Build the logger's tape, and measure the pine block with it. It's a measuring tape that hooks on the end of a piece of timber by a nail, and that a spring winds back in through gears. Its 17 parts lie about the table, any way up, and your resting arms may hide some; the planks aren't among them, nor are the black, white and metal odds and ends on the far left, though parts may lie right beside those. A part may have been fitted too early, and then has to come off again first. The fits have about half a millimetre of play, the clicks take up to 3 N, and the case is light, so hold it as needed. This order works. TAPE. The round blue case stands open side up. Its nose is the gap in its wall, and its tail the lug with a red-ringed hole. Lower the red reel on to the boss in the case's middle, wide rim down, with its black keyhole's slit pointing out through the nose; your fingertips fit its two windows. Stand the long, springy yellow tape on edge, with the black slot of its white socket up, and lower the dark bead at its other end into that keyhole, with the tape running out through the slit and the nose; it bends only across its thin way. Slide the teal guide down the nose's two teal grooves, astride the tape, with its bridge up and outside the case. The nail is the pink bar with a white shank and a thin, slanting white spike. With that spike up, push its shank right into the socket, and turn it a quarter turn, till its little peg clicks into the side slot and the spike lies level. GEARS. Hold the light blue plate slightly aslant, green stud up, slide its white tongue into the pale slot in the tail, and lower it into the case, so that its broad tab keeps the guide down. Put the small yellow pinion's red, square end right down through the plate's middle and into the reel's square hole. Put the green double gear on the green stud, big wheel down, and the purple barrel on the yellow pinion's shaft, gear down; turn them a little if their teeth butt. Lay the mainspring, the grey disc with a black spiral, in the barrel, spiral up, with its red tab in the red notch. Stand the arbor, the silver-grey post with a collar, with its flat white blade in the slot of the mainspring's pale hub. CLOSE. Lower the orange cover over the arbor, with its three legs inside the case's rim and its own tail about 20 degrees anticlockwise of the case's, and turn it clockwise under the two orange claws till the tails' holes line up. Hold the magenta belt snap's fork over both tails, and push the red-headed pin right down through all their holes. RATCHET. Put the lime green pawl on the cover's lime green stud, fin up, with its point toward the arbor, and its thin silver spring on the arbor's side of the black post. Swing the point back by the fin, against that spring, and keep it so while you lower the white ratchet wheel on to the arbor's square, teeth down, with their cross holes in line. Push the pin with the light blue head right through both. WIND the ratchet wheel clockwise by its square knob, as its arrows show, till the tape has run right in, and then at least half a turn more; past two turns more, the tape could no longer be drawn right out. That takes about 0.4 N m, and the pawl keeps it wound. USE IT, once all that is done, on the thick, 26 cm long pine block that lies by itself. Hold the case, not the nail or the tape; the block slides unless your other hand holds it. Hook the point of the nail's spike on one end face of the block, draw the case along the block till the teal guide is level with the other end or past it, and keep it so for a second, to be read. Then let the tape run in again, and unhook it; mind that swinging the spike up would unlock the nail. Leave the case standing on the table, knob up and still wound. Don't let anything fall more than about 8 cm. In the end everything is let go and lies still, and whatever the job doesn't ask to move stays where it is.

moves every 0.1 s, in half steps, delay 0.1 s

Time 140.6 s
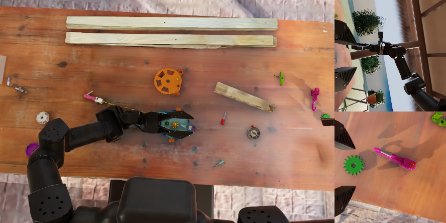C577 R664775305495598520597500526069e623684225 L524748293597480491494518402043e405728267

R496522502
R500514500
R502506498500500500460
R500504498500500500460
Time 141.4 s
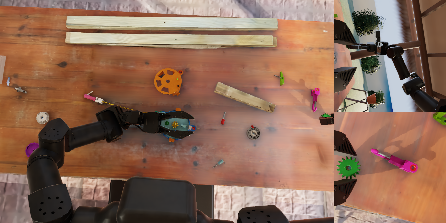C577 R663779306495598520596500526043e623686226 L524748293597480491494518402043e405728267

hold
hold
hold
hold
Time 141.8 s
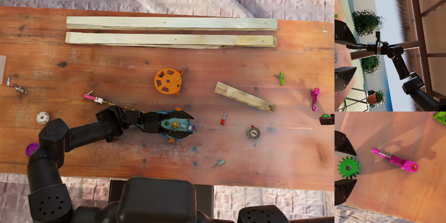C577 R663779306495598519597500526043e623686226 L524748293597480491494518402043e405728267

R498484500
R498466500
R488428501502500504490
R478402500503500508490
R432418498506500526490
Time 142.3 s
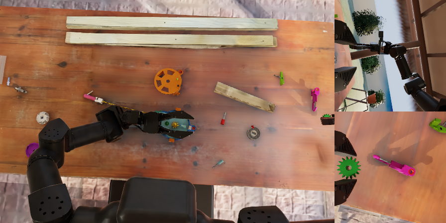C577 R660770305491598518596504526043e624682224 L524748293597480491494518402043e405728267

R387450494506500542490
R376470483504498546490
R374476481504498548490
R379478476502500546490
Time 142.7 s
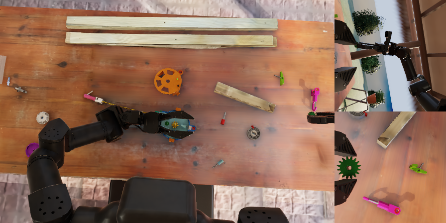C577 R636760304462590522591532527043e625675218 L524748293597480491494518402043e405728267

R376480479502500546490
R376480479502498546490
R376482477502498546490
R374480477502498548490e499482492
